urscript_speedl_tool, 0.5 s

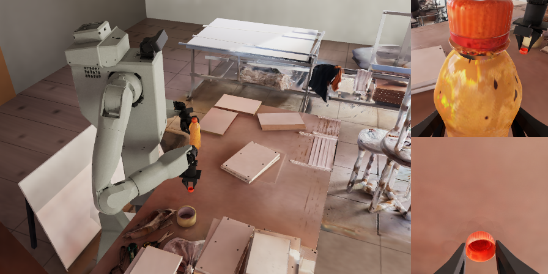R -75 1250 1378, -1 100 0, 99 1 -14, 29. L -65 1149 1738, 43 23 -88, -90 -1 -44, 61. Camera 1307, 0 56 83, 100 0 0

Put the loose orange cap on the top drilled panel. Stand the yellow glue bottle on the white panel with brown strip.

speedl(in_tool([-0.004, 0.008, -0.015, 0.01, 0.00, 0.01]), a=5) # right
rq_move(193) # right
speedl(in_tool([-0.003, 0.000, -0.001, 0.00, 0.00, 0.00]), a=5) # left
rq_move(111) # left
